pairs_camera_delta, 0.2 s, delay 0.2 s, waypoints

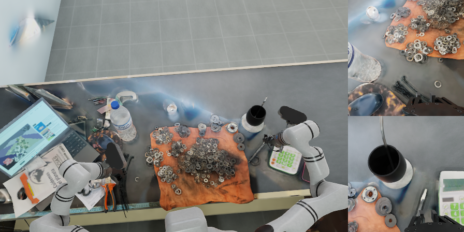R 414 116 1112, 2 21 98, 91 39 -10, 21. L -214 223 1073, 25 16 95, 45 85 -27, 24. Camera 1128, -2 -47 -88

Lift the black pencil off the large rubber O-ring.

R: position x=-4 y=+0 z=+13 rotation rx=-7.4 ry=+3.1 rz=+8.6 grip=-1 | L: position x=+18 y=+16 z=+9 rotation rx=-7.0 ry=-2.7 rz=+11.7 grip=+1
